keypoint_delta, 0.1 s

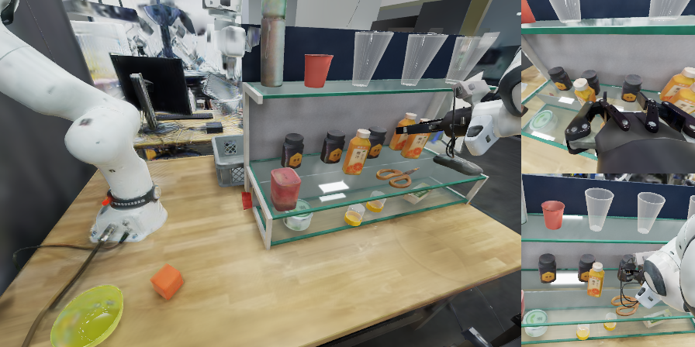R 479 230 634, -44 44 79, 88 3 47, 70. Camera 537, 1 55 84, 100 -3 0

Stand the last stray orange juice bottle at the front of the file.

R439487468491507478472503492
